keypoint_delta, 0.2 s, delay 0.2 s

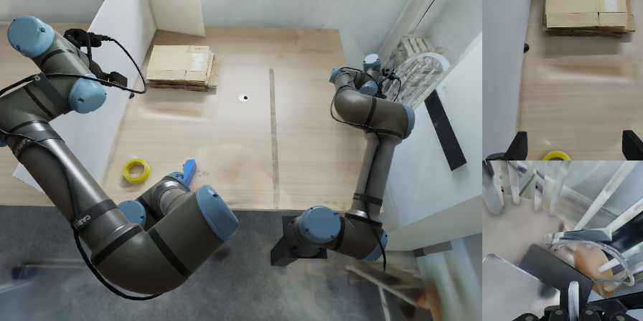R 779 1071 952, 53 85 -4, 35 -26 -90, 7. L -406 591 575, 0 89 46, 100 1 -2, 87. Camera 1006, 1 88 47, 100 -1 0

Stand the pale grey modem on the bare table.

R502496503502497494497501506
